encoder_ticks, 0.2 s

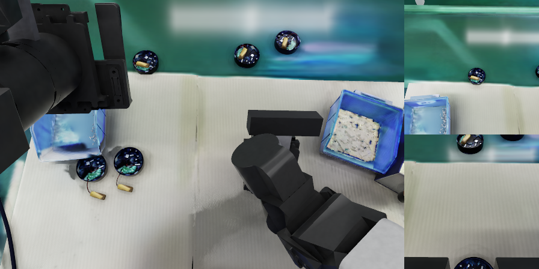R joints 40 85 37 -3 28 31, 288 -35 33, 73 0 -68, -1 -100 -1, 7. L joints 1 72 71 -40 -1 0, 340 207 227, 75 2 -67, 3 -100 0, 74. Camera 156 68 537, 35 0 -94, 0 -100 0
2507,3017,2473,2017,2365,2399,7,2058,2873,2856,1592,2042,2044,74

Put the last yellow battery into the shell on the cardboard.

2508,3036,2473,2026,2367,2400,0,2058,2873,2856,1592,2042,2044,74
